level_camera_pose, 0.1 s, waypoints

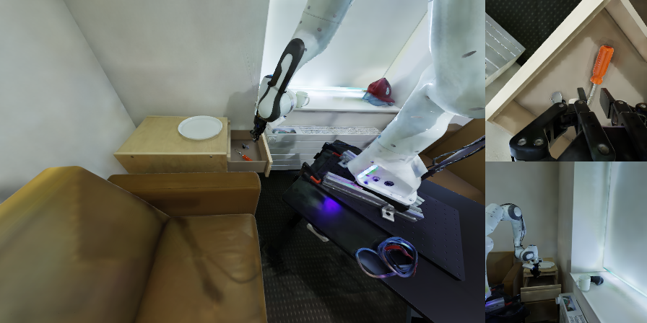R 106 495 665, -7 100 7, -66 0 -75, 22. Camera 682, 4 72 69, 100 -5 0
R527624416493600507434500425022

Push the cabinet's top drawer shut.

R552619424489599507445500417009
